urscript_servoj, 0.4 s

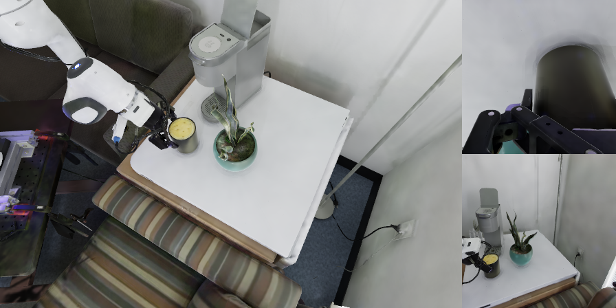R joints 26 44 -10 -135 15 208 12, 570 90 59, 51 -7 -86, 13 99 0, 88. Camera 712 -356 778, 4 45 -89, 100 -8 0
servoj([0.4604, 0.7649, -0.1729, -2.3600, 0.2587, 3.6219, 0.2110])
rq_move(1)

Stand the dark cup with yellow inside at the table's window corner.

servoj([0.4603, 0.7686, -0.1727, -2.3546, 0.2585, 3.6202, 0.2114])
rq_move(129)
